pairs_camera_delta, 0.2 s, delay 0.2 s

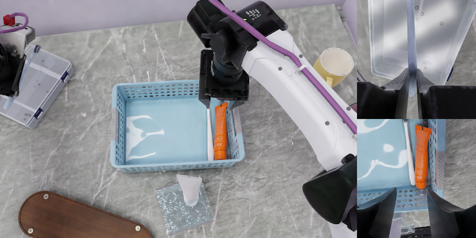R 88 -37 666, 2 20 98, 100 6 -3, 44. L -396 -70 742, -6 2 100, 95 30 5, 11. Camera 743, 0 -39 -92

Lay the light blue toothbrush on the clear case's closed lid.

R: grip=+1 | L: position x=-5 y=+7 z=+15 rotation rx=-0.7 ry=+1.2 rz=+0.3 grip=-11
